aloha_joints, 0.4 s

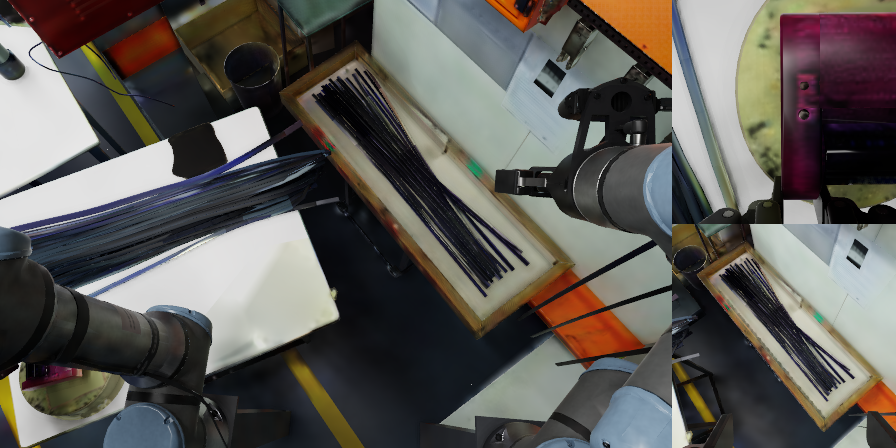R joints -41 -53 -111 -86 70 44, 369 -227 512, 47 3 -88, 3 -100 -2, 88. L joints 0 -98 -137 -35 90 -200, 134 692 96, 0 0 -100, -94 -34 0, 23. Camera 77 -1 1072, 36 6 -93, 8 -100 -4
[0.006, -1.704, -2.394, -0.610, 1.567, -3.492, 0.27, -0.709, -0.927, -1.929, -1.499, 1.223, 0.769, 1.00]

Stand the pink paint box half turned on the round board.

[0.055, -1.681, -2.428, -0.603, 1.567, -3.552, 0.00, -0.709, -0.927, -1.929, -1.499, 1.223, 0.769, 1.00]
